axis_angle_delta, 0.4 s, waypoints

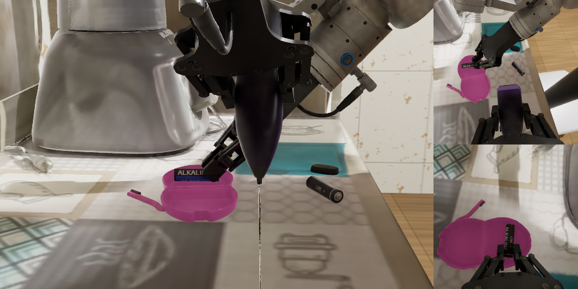R 450 -38 20, 69 11 -71, 17 -99 1, 13. L 401 115 130, -16 -75 -64, -99 10 13, 35. Camera 395 535 208, 8 -96 -27, -100 -8 -1

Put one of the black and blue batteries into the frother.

right position: -1.0 1.5 7.0; rotation: -0.58 -0.10 0.81 26.9; gripper: 0.0
left position: 0.0 0.0 0.0; gripper: 0.0
